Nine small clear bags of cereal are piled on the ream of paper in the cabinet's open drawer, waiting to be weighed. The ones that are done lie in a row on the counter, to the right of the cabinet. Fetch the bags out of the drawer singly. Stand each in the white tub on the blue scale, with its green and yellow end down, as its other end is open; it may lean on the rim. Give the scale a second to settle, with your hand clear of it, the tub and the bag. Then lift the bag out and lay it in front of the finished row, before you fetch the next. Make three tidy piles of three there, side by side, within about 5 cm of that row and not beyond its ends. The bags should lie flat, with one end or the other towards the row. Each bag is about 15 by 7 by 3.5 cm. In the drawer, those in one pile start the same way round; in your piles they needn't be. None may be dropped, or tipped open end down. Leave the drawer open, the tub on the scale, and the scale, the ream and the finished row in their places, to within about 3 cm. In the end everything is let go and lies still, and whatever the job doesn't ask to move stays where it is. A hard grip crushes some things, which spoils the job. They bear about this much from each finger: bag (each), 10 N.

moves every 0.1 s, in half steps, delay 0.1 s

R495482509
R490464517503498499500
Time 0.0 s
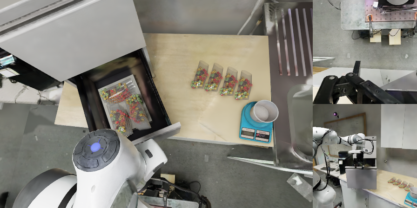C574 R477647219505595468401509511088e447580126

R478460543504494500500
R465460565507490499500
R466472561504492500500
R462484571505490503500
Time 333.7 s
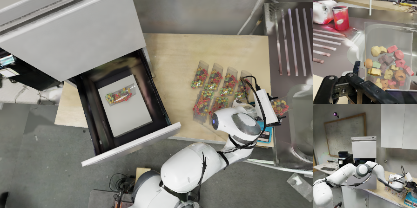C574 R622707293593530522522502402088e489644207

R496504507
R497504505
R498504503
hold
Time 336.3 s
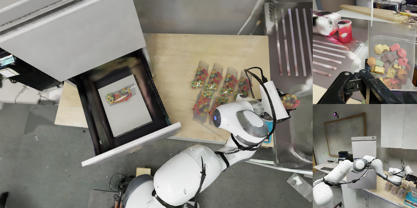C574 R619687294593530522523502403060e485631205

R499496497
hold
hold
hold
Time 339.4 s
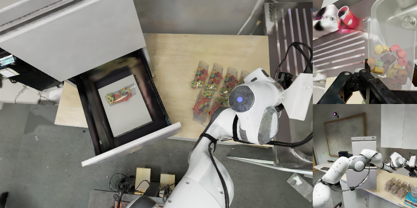C574 R608671301571565525483551415060e489617193

R431526496523532545500
R430528495523534545500
R430528495523536545500
R428528494521538544500
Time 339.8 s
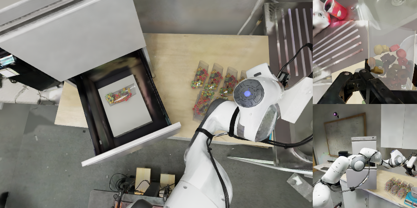C574 R600673301561575524461555426060e489615192

R425528494521540544500
R425528494519540543500
R423526493517542544500
R422526493515542543500
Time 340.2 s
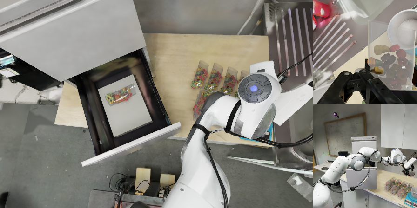C574 R593675301551583522438553442060e488614192

R421526494515544543500
R421526494513544542500
R419528493511544541500
R417528492510546540500
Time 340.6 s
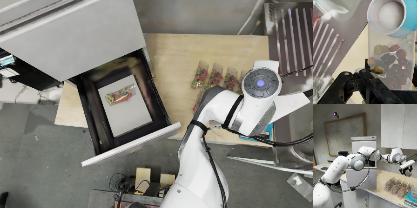C574 R585678301539590520419544461060e487613192

R415528491507546541500
R414530493505546540500
R413530495503546539500
R413532495502548538500
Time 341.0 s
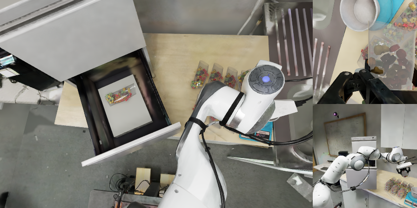C574 R576681300527595517406530482060e487613192

R413536495500548537500
R415540496498550536500
R418544495498550536500
R419558493496550535500
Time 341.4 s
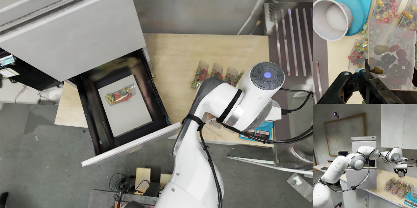C574 R567685299516598513401515505060e486614193

R422574493495548534500
R433592488494536527500
R445604483494526519500
R453598481494516515500
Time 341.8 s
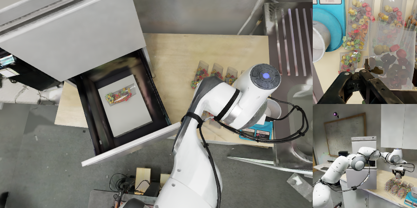C574 R560695298506599510403504524060e486615194

R459594475497512510500
R462586469499508506500
R464574466499506506500
R465564464497506505500
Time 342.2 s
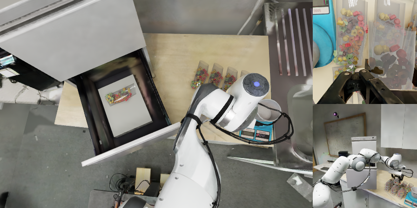C574 R559707296505599509403502526060e487616195

R466552467497506505500
R468542471499506506500
R469534473500504504500
R470526476500504504500
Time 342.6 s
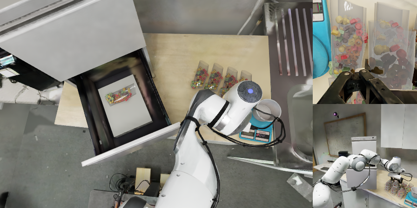C574 R558714294504600509404502526060e487616195

R470522476499504506500
R471520479499504506500
R472520480499504506500
R474522481500504504500
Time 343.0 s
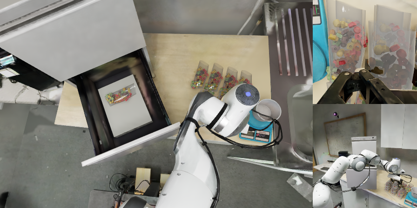C574 R558717293504600509404502527060e487616195

R473524483498504503500
R473520483497504505500
R474516485497504505500
R476512486498504503500
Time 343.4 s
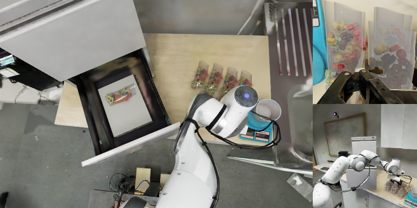C574 R557718292504600509404502527060e487616195

R476510486
R476510486
R476510486497504505500
R477508487
R483502490
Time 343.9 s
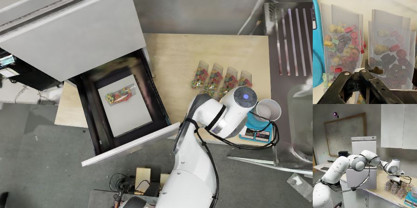C574 R556720291503600508404500528060e486616195

R488496493
R495494497
R498496499
hold
